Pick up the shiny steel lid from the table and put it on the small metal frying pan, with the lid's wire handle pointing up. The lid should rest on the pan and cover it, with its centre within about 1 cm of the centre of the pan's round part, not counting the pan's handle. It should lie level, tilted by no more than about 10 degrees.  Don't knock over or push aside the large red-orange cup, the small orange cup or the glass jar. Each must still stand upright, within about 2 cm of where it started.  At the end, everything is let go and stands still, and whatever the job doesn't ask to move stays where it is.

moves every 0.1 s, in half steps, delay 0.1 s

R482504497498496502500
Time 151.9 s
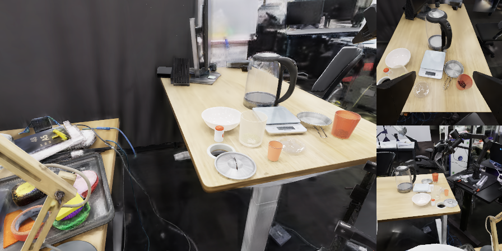C529 R616516390483564575598502521086

R464508494496492502500
R435520485488488505500
R415528480483486507500
R398540475477488506500
R390554474472490506500
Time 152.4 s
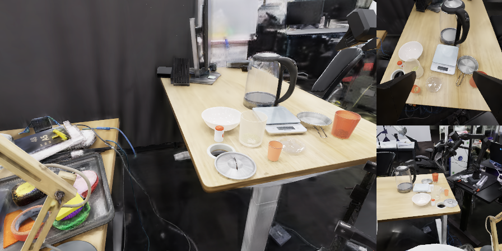C529 R601521387474570566595508529086

R390562474468498504460
R392570474468502502460
R396576475468506498460
R399580477468510494477
R403582477471514490500
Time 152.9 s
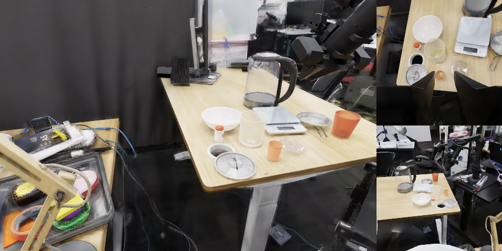C529 R574539380474586545595515526027

R405584477473516490500
R409590478477518486500
R411592480479518485500
R413594480483518485500
R415596482487516485500
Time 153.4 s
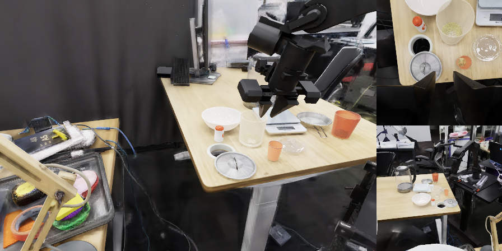C529 R553560375489595529599508511026

R427590485493512487500
R435582485495508490500
R453558489496506494500
R466540496
R484516499
